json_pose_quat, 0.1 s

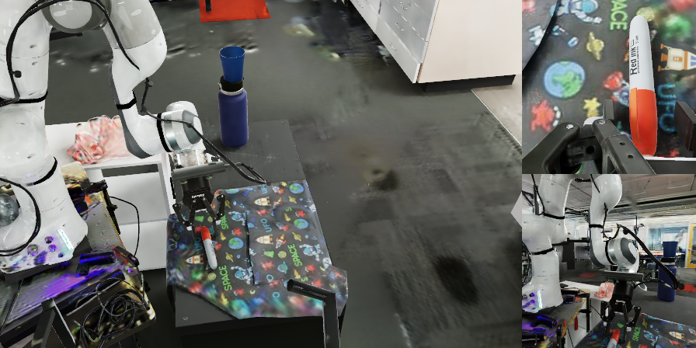R 323 -190 21, -18 -69 -71, -97 25 0, 52. Camera 32 -977 952, 38 65 -66, 86 -51 -1
{"arm": {"position": [0.323, -0.190, 0.021], "rotation": [0.303, 0.566, -0.730, 0.235], "gripper": 0.052}}

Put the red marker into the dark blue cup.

{"arm": {"position": [0.322, -0.190, 0.021], "gripper": 0.048}}
